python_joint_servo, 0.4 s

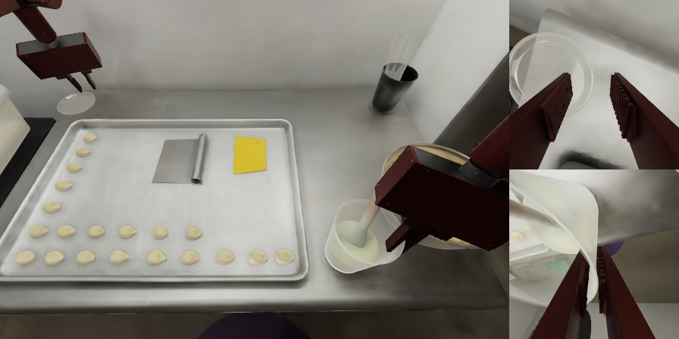R joints 43 45 -14 -117 126 78 86, 314 -234 135, -23 24 -94, -35 -92 -15, 6. L joints -26 66 22 -31 -103 74 -28, 837 537 60, 24 10 -97, 38 -92 0, 32. Base. Head 0 54. Camera 182 1 534, 58 0 -82, 1 -100 0
right.servo_j([0.751, 0.778, -0.250, -2.042, 2.196, 1.363, 1.498])
right.gripper.move(0.006)
left.servo_j([-0.450, 1.155, 0.392, -0.534, -1.804, 1.295, -0.496])
left.gripper.move(0.032)
base.move(0.000, 0.000, 0.000)
head.move(0.001, 0.947)

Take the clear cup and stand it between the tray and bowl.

right.servo_j([0.755, 0.780, -0.253, -2.042, 2.198, 1.361, 1.496])
right.gripper.move(0.002)
left.servo_j([-0.396, 1.200, 0.399, -0.422, -1.835, 1.282, -0.445])
head.move(0.000, 0.947)
